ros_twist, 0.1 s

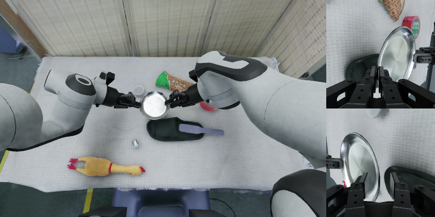R 518 -45 145, -6 74 -67, 6 -67 -74, 32. L 505 104 151, 6 -74 -67, 6 -67 74, 4. Camera 194 -10 832, 40 0 -92, 3 -100 1

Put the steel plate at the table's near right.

right_twist: {linear: {x: -0.009, y: 0.004, z: 0.000}, angular: {x: 0.00, y: 0.00, z: 0.00}}
right_gripper: {position: 0.029}
left_twist: {linear: {x: 0.000, y: 0.000, z: 0.000}, angular: {x: 0.00, y: 0.00, z: 0.00}}
left_gripper: {position: 0.000}
